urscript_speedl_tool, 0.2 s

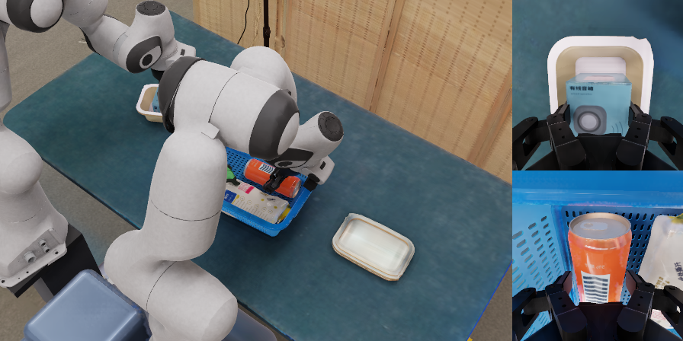R 44 1163 885, -35 90 27, -49 7 -87, 66. L -247 1134 1153, 2 100 7, -13 8 -99, 62. Camera 1204, 0 79 61, 100 0 0

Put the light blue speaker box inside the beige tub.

speedl(in_tool([0.000, 0.000, 0.000, 0.00, 0.00, 0.00]), a=5) # right
rq_move(57) # right
speedl(in_tool([-0.002, -0.001, -0.003, 0.00, 0.00, 0.00]), a=5) # left
rq_move(189) # left
